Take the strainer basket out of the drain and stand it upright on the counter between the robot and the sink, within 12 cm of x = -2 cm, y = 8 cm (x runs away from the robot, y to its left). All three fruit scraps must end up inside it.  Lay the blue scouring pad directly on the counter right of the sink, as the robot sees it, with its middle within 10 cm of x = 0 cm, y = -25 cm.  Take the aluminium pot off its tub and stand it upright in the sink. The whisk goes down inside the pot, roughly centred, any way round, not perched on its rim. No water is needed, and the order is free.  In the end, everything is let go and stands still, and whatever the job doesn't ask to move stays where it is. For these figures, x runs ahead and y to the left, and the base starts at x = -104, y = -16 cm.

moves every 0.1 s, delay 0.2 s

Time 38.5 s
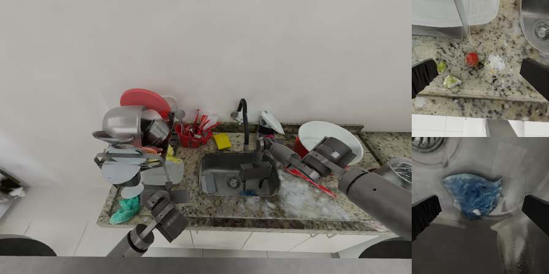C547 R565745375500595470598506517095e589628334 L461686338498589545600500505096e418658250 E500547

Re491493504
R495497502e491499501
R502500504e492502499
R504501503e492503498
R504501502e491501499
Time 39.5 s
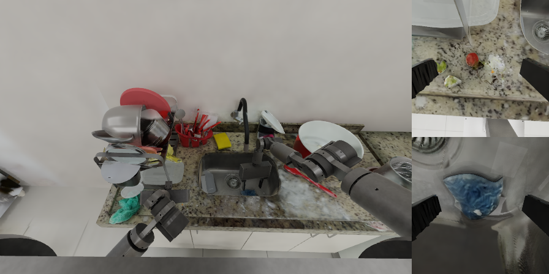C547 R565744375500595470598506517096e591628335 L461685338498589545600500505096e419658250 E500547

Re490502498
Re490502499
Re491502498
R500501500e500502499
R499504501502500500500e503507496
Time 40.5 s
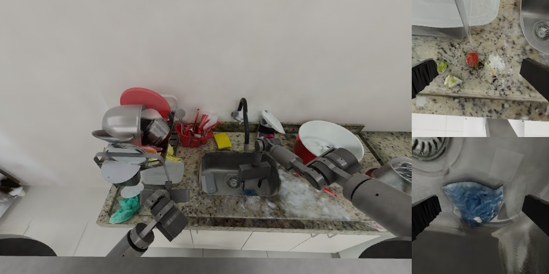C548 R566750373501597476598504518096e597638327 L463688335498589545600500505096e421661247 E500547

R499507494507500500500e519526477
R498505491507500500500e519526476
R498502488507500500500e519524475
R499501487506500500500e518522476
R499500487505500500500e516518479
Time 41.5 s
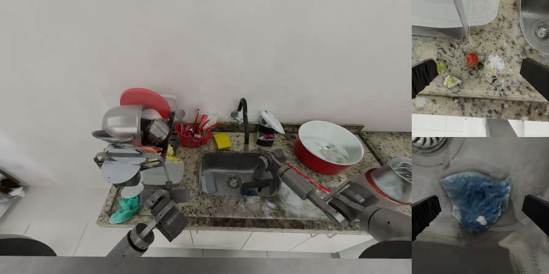C547 R564749370501600500599499516096e612657308 L461685338498589545600500505096e419658250 E500547

R497501496
R497501496
R497501496
R498500497
R498500498
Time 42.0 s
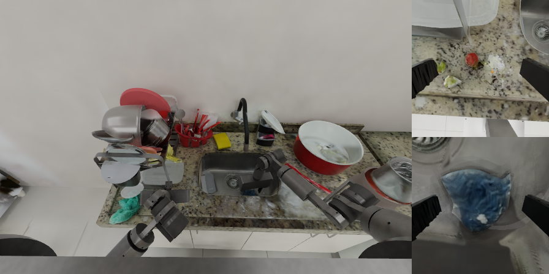C547 R563749370500600500599500516096e612657308 L461685338498589545600500505096e419658250 E500547

hold
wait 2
R500504500501499500500
R500508500
R500508500
R499507500
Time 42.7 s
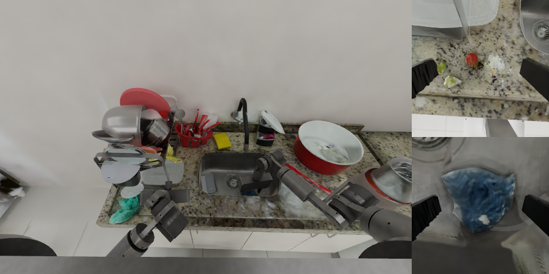C547 R563750369500600500599500517096e612657307 L461685338498589545600500505096e419658250 E500547

R499505500
R500504500
R500505500
R500505500
R500503500
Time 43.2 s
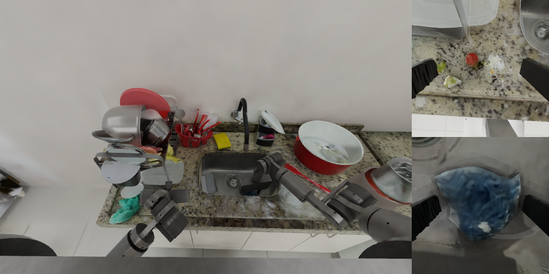C547 R563754370500600500599500517096e610657307 L461685338498589545600500505096e419658250 E500547

R499502500
R499503500
R500502499
R500502499
R500501500500500500495
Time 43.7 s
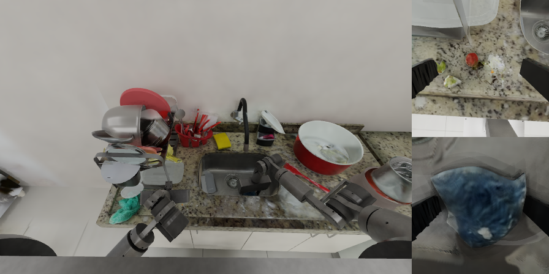C547 R563756370500600500599500517096e610657308 L461685338498589545600500505096e419658250 E500547

R500500500500500500495
R500500500500500500493
R500499500500500500493
R500499500500499500493
R500500500500500500493
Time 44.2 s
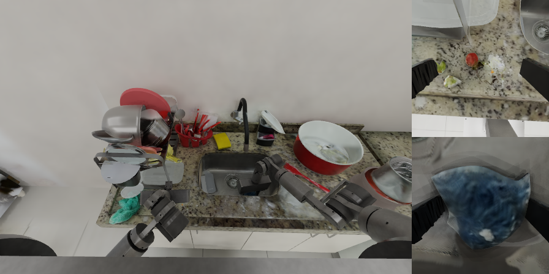C547 R563756370500600500599500517086e609657308 L461685338498589545600500505096e419658250 E500547

R500500500500500500493
R500499500500500500493
R500499500500500500495
R500500500500500500495
R500494502500500500507
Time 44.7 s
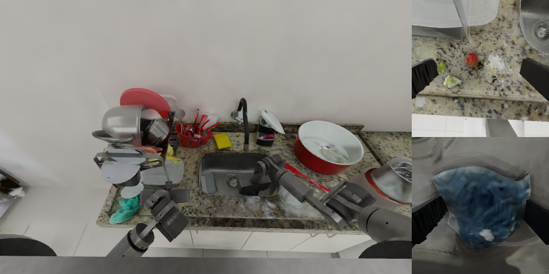C547 R563756370500600500599500517081e610657308 L461685338498589545600500505096e419658250 E500547

R500488503
R500490503
R500496502
hold
hold
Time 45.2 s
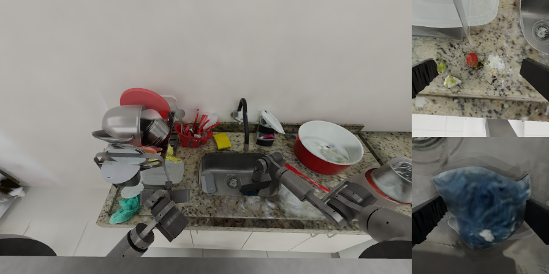C547 R563753370500600500598500517081e611657308 L461685338498589545600500505096e419658250 E500547

hold
R499495500e502501498
R498484499500499501500e504501497
R498469499499498503500e506502495
R502456501499498503500e506502495
R508446501499499502500e507503494
R517439500500500502500e509503494
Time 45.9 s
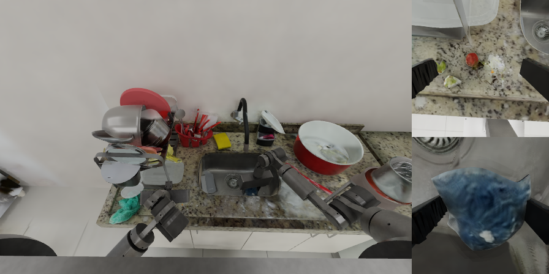C547 R563740370497600499598503520081e613658306 L461685338498589545600500505096e419658250 E500547

R527436499e511503493
R535437495501502501500e511503493
R538441491501504501500e511503493
R539449488501505500500e510502494
R536459487501504499500e508502495
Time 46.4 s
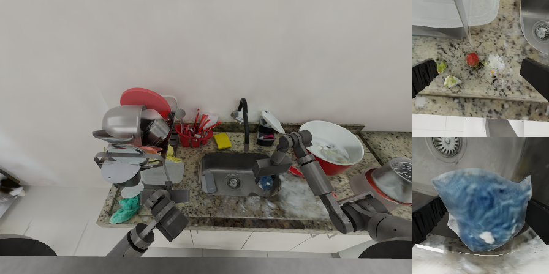C547 R578705367495600499598505517081e617659303 L461685338498589545600500505096e419658250 E500547

R527470488501503499500e506501496
R515483493e504501497
R506495498e502500498
hold
hold
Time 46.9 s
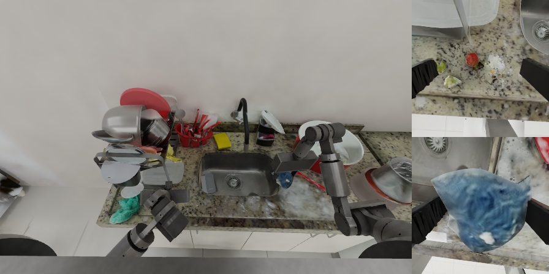C547 R591692362497600500599503512081e622661299 L461685338498589545600500505096e419658250 E500547

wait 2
R509512488e512506485
R530536460500498498500e539517453
R543547437499496496500e558518432
R535534445499496497500e547509445
R516514476e520502476
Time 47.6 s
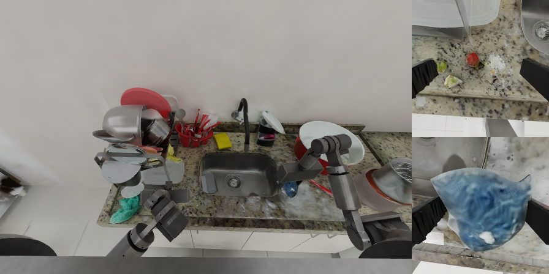C547 R601704347499600501599501516081e631664289 L461685338498589545600500505096e419658250 E500547

R503503495
hold
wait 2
R500502500
R499506500
R499504500499500500515
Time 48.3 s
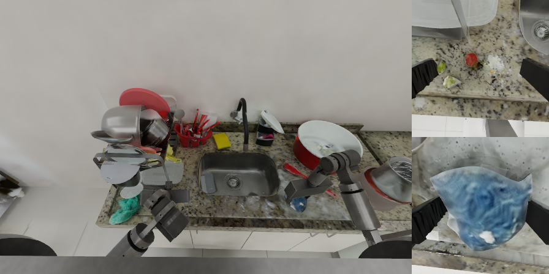C547 R605708341500600500598500517081e640666277 L461685338498589545600500505096e419658250 E500547

R500500500499500500515
hold
hold
hold
hold
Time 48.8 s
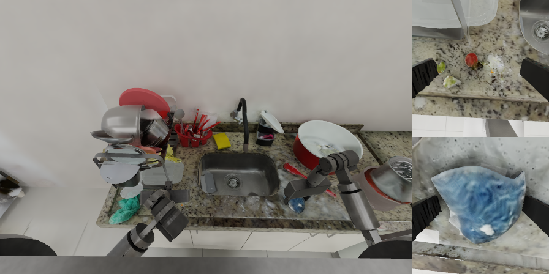C547 R605709341500600500598500517096e640666277 L461685338498589545600500505096e419658250 E500547

R500494500
R500488500
R500489501
R500489501
R500487500
R500490501
R500496501
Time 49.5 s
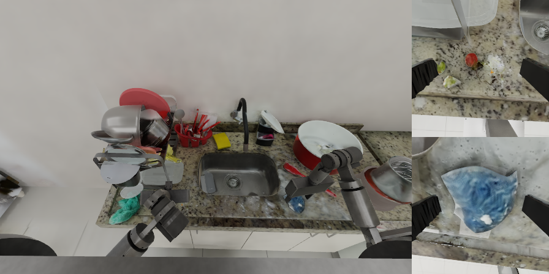C547 R605703341500600499598500518096e639665280 L461685338498589545600500505096e419658250 E500547

hold
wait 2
R481496519505497502500e495498513
R446487552512490506500e485492537
R443483555512489506500e484490541
R475490525506496503500e492494520
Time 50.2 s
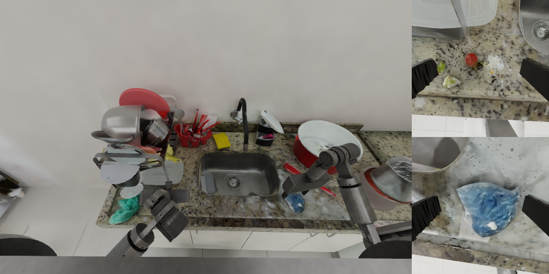C547 R593700352495599509597503525096e638665285 L461685338498589545600500505096e419658250 E500547

R496498504
hold
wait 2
R497502502e498499502
R490508509500498501500e494499503
R481516518501496503500e489499504
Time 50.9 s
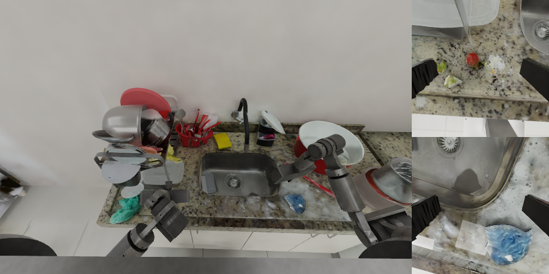C547 R586698359492599514596504528096e633663293 L461685338498589545600500505096e419658250 E500547

R473524525502494504500e486499505
R468531529502493504500e482499507
R464536530503493504500e479498508
R461541530504492504500e477498508
R461545528504492503500e475497508
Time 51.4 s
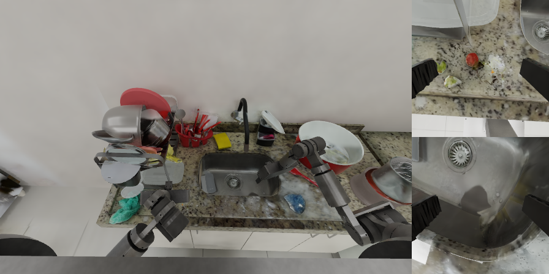C547 R571713374483597517591509539096e626662296 L461685338498589545600500505096e419658250 E500547

R462546524505492502500e475496508
R465545520506492501500e476496508
R470543515506492499500e477495507
R475539511505492499500e478495507
R480533508505493499500e481495506
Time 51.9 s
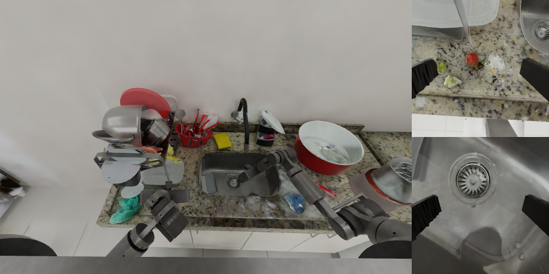C547 R551738387477594525584506554096e613660300 L461685338498589545600500505096e419658250 E500547

R485527505505494498500e485496504
R489520502503496498500e488496503
R494510500502498499500e493498502
R498503500e498499500
hold
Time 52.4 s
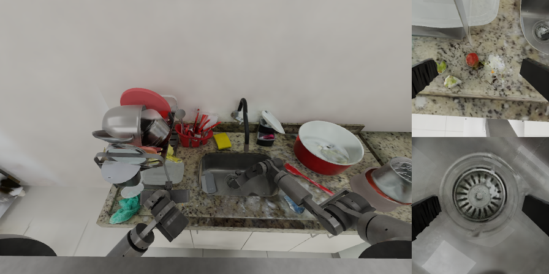C547 R544751390477593530579500562096e606659303 L461685338498589545600500505096e419658250 E500547

hold
hold
hold
R499501501500500500491
R499502501499500500491
R498504501499500500482
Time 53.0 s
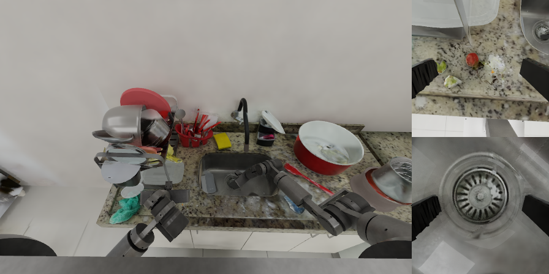C547 R544752390477593530578500562093e605658303 L461685338498589545600500505096e419658250 E500547

R498505502500500500482
R498505502500499500482
R498505502500499500482
R498504501500500500482
R498504501500500500482
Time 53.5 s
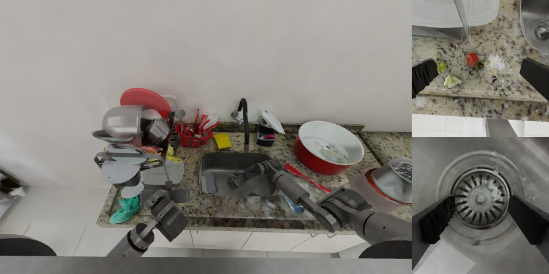C547 R543755391477593529578500563056e603657305 L461685338498589545600500505096e419658250 E500547

R498506502500500500482
R497507502500500500483
R498506502500500500491
R498506502
R498506502
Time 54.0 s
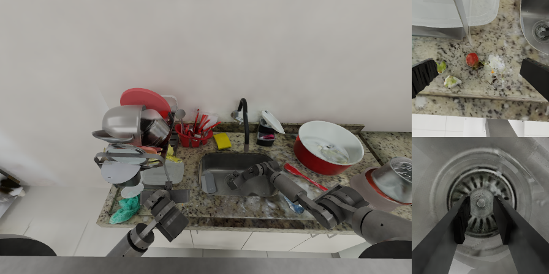C547 R542758392477593529578500563025e600655307 L461685338498589545600500505096e419658250 E500547

R499503501
R499501500
R499502501
R499502501500500500491
R500500500500500500491
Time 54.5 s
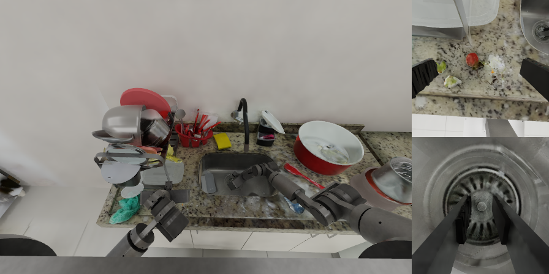C547 R541760393477593529578500563024e599654309 L461685338498589545600500505096e419658250 E500547

R500500499500500500487
R500500500500500500488
R500500500500500500491
R500500500500500500495
R500500500500500500495
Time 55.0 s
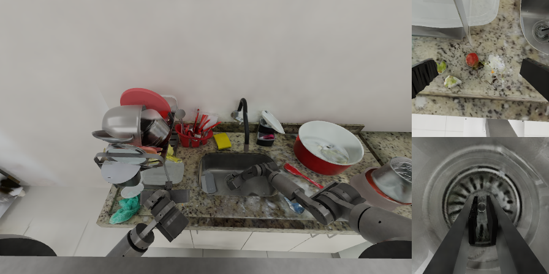C547 R541760393477593529578500563011e599654309 L461685338498589545600500505096e419658250 E500547

R501494499500500500495
R501488499
R501492500
R501492500
R501488499
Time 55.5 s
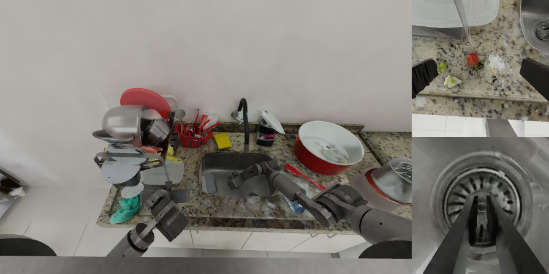C547 R541757392477593529578500563011e600655307 L461685338498589545600500505096e419658250 E500547

R501493499
hold
hold
hold
R498496501e500499501
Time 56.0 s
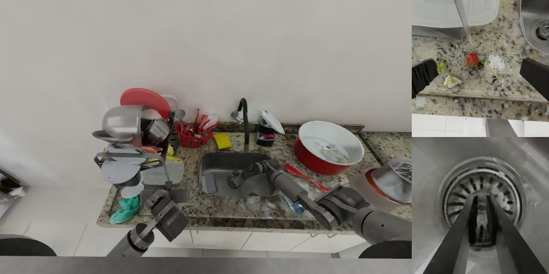C547 R542754392477593529578500563011e602656306 L461685338498589545600500505096e419658250 E500547

R491487501500500501490e500500500
R482475499500499502490e501500500
R474464495501497502490e501501500
R468456491501496502490e501501499
R465451483500496502490e501500500
R464447474500496502490e502501499
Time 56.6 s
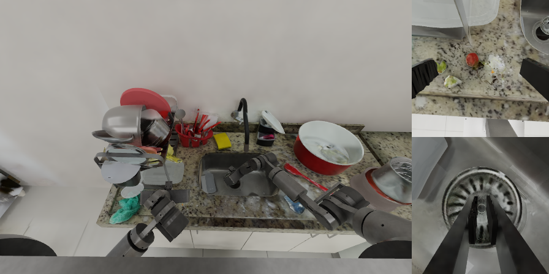C547 R532741390474592528576502565011e602656306 L461685338498589545600500505096e419658250 E500547

R466448465501495502490e502501499
R470451458501494501490e502501499
R476455453500494499490e501500500
R481460453500494499490e500500500
R487467455501494499490e501501500
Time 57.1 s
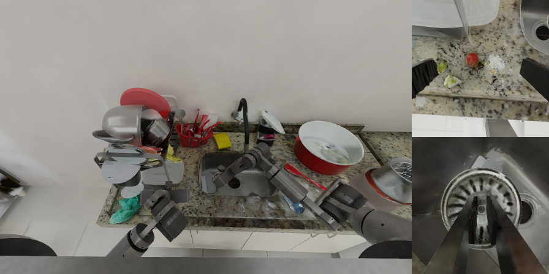C547 R513711369469592525569504572011e603657306 L461685338498589545600500505096e419658250 E500547

R493474460501495499490e502501500
R497482470501497499490e501500500
R498490484e500500500
R499496495e500500500
hold
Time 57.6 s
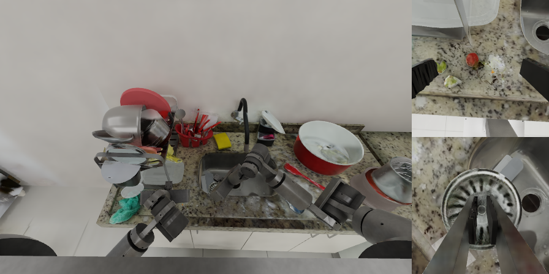C547 R510699351469592524564502577011e604657305 L461685338498589545600500505096e419658250 E500547

hold
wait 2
R495510486500498499490e495506486
R488527460500495498490e488516460
R487528454500495498490e487517455
R493513477e493507478
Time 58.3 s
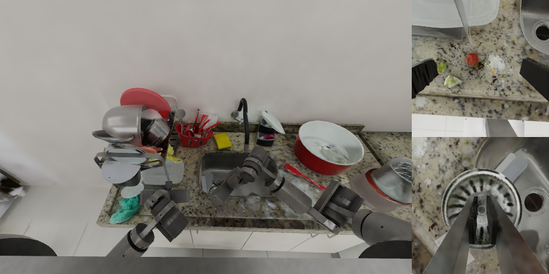C547 R507704342470592524561500579011e602659301 L461685338498589545600500505096e419658250 E500547

R498502495
hold
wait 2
R500502500
R500504500
R500504499
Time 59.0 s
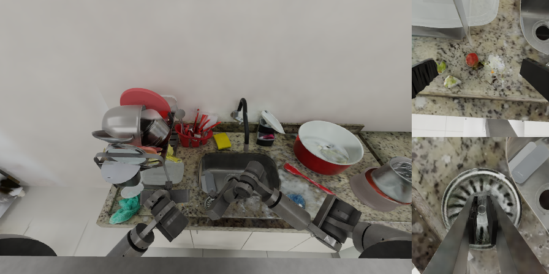C547 R505707336470593523560500580011e599663292 L461685338498589545600500505096e419658250 E500547

R500504499
R500502500500500500514
R500500500500500500514
hold
hold
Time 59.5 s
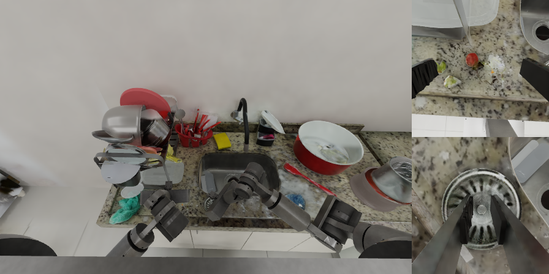C547 R505709336470593523560500580025e600663291 L461685338498589545600500505096e419658250 E500547

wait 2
R500494500
R500488500
R500490500
R499490500
R499487500
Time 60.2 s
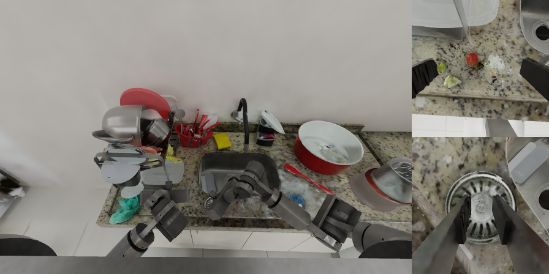C547 R505706336470593523559499580025e599662292 L461685338498589545600500505096e419658250 E500547

R500491501
R500497501
hold
hold
hold
